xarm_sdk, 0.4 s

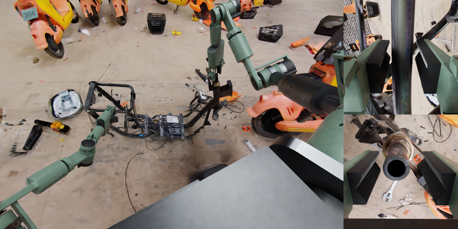R 669 -593 609, 3 -28 -96, 34 -90 28, 42. L 821 -7 451, 82 -40 -40, -29 32 -90, 26. Base. Head -27 50. Camera 99 -29 1164, 58 -29 -76, -45 -89 0
right.set_servo_cartesian([669.1, -592.6, 608.6, 163.9, 3.7, 19.6])
right.set_gripper_position(468)
left.set_servo_cartesian([821.1, -6.6, 451.2, -114.1, 8.4, -119.3])
left.set_gripper_position(293)
base.move(0.0, 0.0, 0.0)
head.move(-26.9, 50.0)

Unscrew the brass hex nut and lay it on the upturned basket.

right.set_servo_cartesian([670.5, -599.8, 586.3, 163.9, 3.7, 19.6])
right.set_gripper_position(476)
left.set_servo_cartesian([820.6, -7.7, 451.2, -114.2, 8.5, -119.7])
left.set_gripper_position(147)
base.move(-0.1, -0.1, 0.0)
